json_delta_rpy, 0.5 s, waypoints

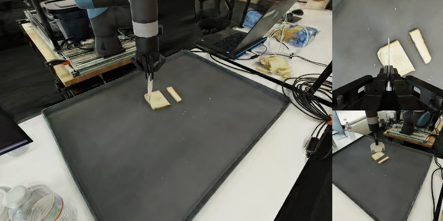R 474 -57 122, 1 0 -100, 71 71 0, 3. Camera 908 -357 468, -52 46 -72, 66 75 1

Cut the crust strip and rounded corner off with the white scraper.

{"arm": {"position": {"x": -5.2, "y": -3.8, "z": -2.2}, "rotation": {"roll": 0.2, "pitch": 0.1, "yaw": -2.7}, "grip": 0.00}}
